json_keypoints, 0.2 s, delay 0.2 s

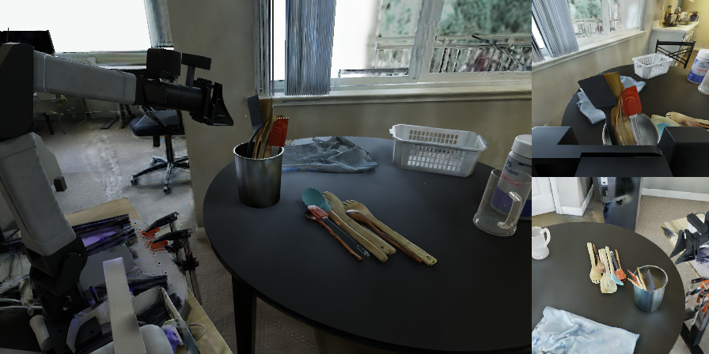R 458 110 255, 96 -3 -28, -3 -100 0, 36. Camera 4 -559 498, 59 67 -45, 74 -67 -1
{"arm": {"points": [343.1, 113.8, 288.9, 459.1, 138.3, 255.2, 457.3, 82.0, 255.0]}}

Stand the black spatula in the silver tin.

{"done": true}
